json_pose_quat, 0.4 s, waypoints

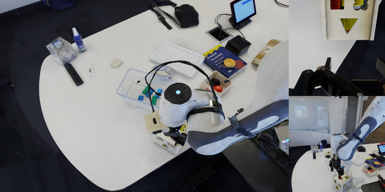R 296 477 221, 0 0 -100, -90 -43 0, 88. Camera 122 690 968, 45 -28 -85, -55 -84 -1
{"arm": {"position": [0.296, 0.477, 0.221], "rotation": [0.002, -0.845, 0.535, 0.000], "gripper": 0.088}}

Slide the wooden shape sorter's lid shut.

{"arm": {"position": [0.298, 0.479, 0.221]}}
